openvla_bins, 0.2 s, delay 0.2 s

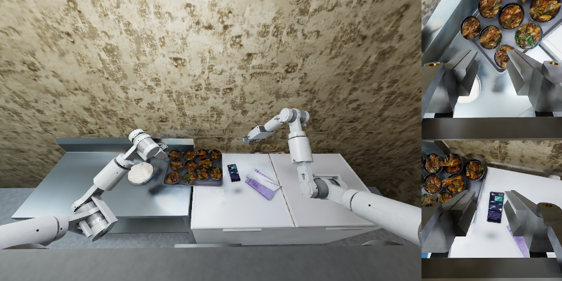R 233 10 923, -25 34 90, 95 -7 29, 34. L -278 96 868, 0 33 95, 70 68 -23, 34. Base. Camera 1068, 1 -68 -73

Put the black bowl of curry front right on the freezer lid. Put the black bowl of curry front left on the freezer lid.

96 122 120 112 119 122 51 164 124 111 114 133 156 52 128 128 128
